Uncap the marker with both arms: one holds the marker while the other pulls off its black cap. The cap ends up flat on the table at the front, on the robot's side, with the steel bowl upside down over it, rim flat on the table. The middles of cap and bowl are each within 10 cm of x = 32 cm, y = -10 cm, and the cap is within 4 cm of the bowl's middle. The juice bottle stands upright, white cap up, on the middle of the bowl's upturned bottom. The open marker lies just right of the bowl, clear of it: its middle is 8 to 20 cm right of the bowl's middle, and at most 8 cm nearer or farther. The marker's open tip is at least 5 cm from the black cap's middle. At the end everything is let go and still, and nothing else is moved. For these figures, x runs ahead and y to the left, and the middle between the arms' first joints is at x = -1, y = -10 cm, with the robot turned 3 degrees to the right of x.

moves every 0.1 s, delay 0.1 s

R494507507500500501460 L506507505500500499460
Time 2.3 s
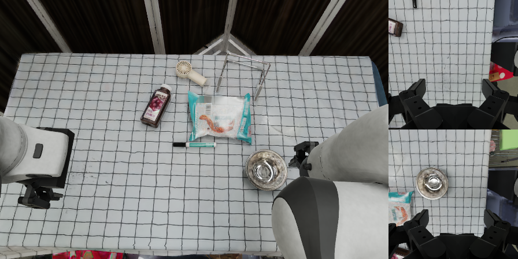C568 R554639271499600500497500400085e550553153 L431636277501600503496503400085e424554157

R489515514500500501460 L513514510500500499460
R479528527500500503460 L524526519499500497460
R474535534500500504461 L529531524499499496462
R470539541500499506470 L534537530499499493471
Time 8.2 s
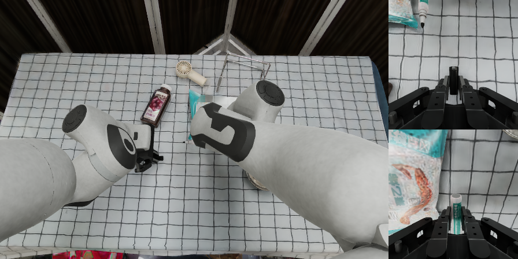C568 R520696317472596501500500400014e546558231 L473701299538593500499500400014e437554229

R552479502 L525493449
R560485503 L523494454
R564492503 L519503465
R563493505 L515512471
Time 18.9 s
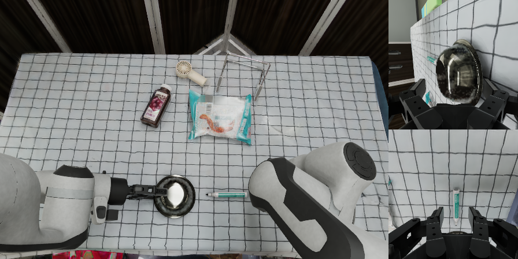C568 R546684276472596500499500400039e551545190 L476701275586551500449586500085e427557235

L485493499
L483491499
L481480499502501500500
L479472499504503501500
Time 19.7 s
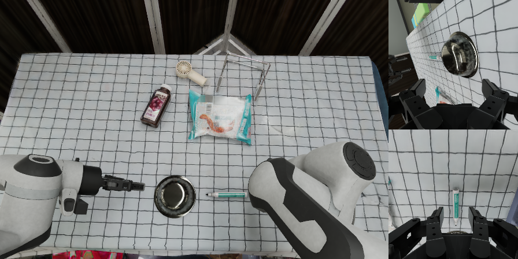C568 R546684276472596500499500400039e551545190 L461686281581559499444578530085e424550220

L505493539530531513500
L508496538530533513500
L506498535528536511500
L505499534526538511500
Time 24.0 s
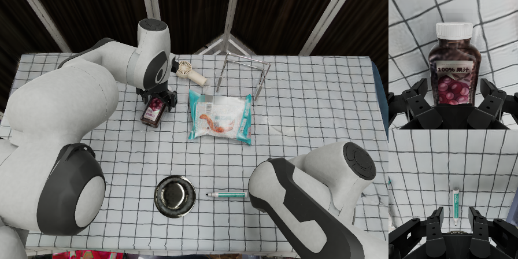C568 R546684276472596500499500400039e551545190 L468709352492598480593500463080e442589264

hold
hold
hold
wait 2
L500500500500500500460
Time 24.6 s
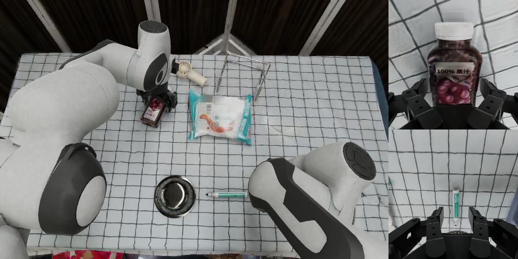C568 R546684276472596500499500400039e551545190 L468710352492598481593501463080e442590265

L500501500500500500460
L500501500500500500460
L500500500500500500460
L500500500500500500460
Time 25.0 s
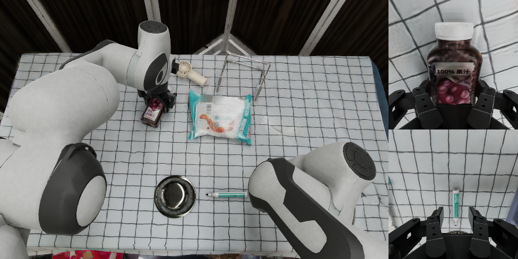C568 R546684276472596500499500400039e551545190 L468710352492598481593501463060e442590265

L500500500500500500460
L501491499500500500460
L501482499
L501463496500501499490
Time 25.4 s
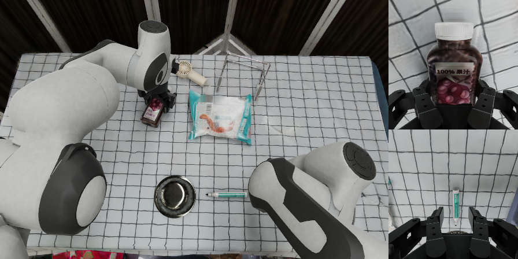C568 R546684276472596500499500400039e551545190 L468709352491598481593501463060e442588264

L501451493
L504442485506506490490
L506440480512510483490
L505448465517513477490
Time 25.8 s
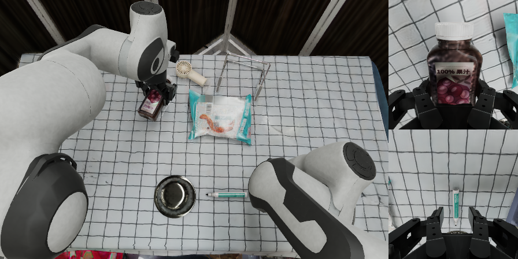C568 R546684276472596500499500400039e551545190 L471689350499599487590496457060e439576255

L505457457517515477490
L513474455518515476490
L508488471511509485490
L507492474509508486490
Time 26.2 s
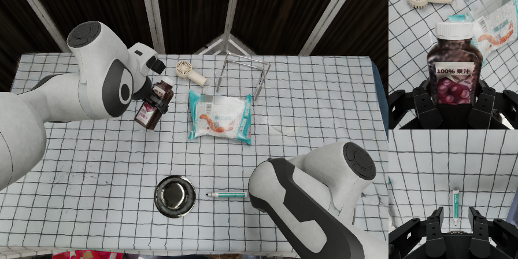C568 R546684276472596500499500400039e551545190 L473674335529596507576482438060e430556233

L507492484507507489490
L508491475510508485490
L504496476510507489490
L508496475511508485490
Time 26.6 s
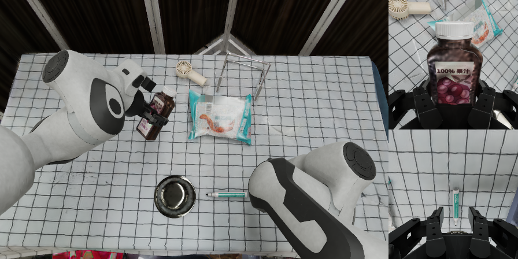C568 R546684276472596500499500400039e551545190 L476672326546588513565477427060e430551224

L505496479510507489490
L508495473511509485490
L506495479510507488490
L508497470512509483490
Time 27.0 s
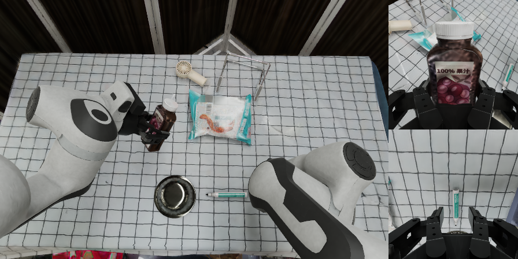C568 R546684276472596500499500400039e551545190 L479671315566573519549477416060e430549217

L504497480509507489490
L508495468513510483490
L510495460517513480490
L514494445519514474490
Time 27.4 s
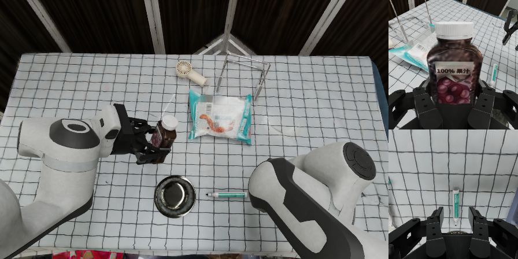C568 R546684276472596500499500400039e551545190 L482670305580557518534482408060e430548215

L508499444517513478490
L511499452514511482490
L511504457511509485490
L507516468506505492490
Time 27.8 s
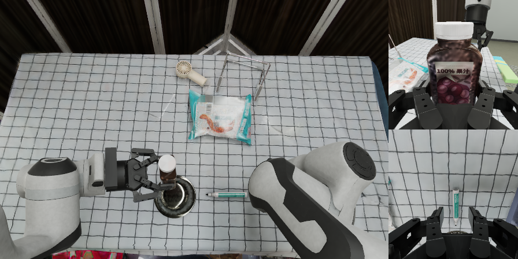C568 R546684276472596500499500400039e551545190 L486671283596527511513496401060e426549218

L504522478503502496490
L502523493
L502519498
L501513502
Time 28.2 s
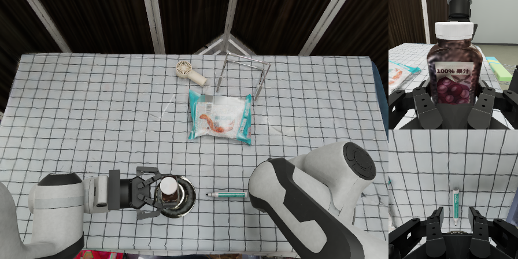C568 R546684276472596500499500400039e551545190 L488680275597522509509499400060e421553228

L501509501
L501503500
hold
hold
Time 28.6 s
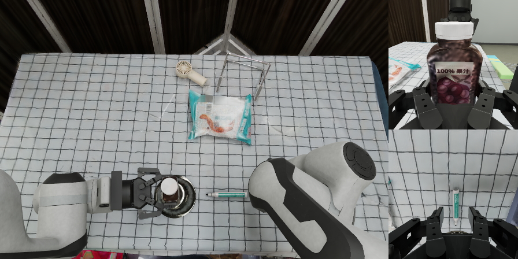C568 R546684276472596500499500400039e551545190 L488683275597521509509500400060e419556233

hold
L501499500500500499524
L501499500500499499524
L501499500500500499524
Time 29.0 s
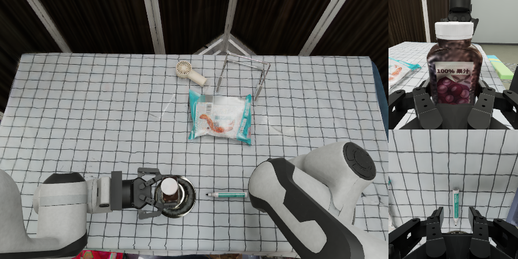C568 R546684276472596500499500400039e551545190 L488683275597521509509500400064e419556233

L500500500500500500518
L492498499500500500509
L485496498
L473490496
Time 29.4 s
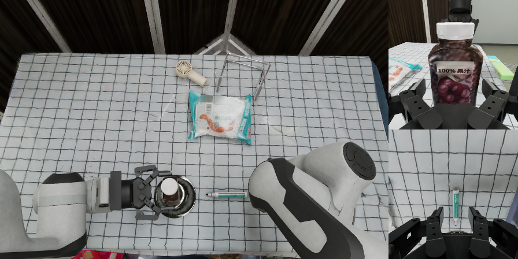C568 R546684276472596500499500400039e551545190 L486683275597521510510500400084e419555232

L466486495
L464486495
L468488495
L477491495
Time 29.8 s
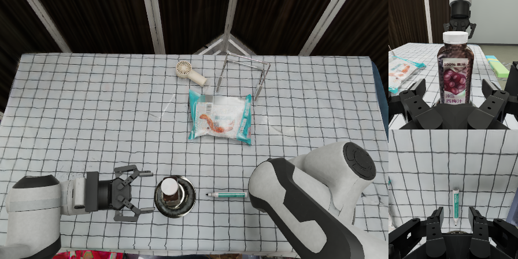C568 R546684276472596500499500400039e551545190 L473678274597521510510500401084e417553226

L481492497
L491495498
L497498499
hold
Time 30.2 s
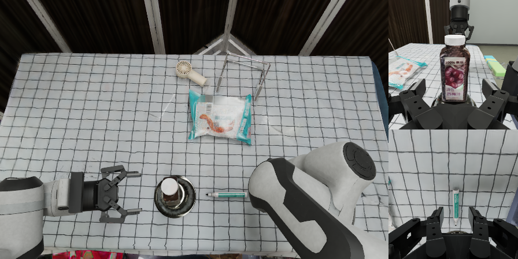C568 R546684276472596500499500400039e551545190 L467676273597521510510500401084e415552223

hold
hold
hold
hold
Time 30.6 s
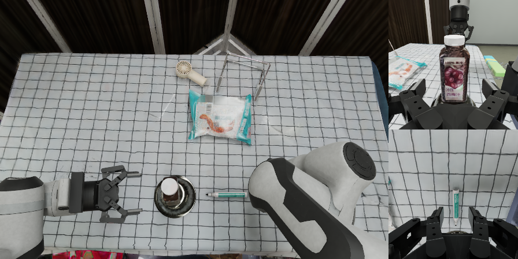C568 R546684276472596500499500400039e551545190 L467676273597520510510500400084e415552223

hold
hold
hold
hold
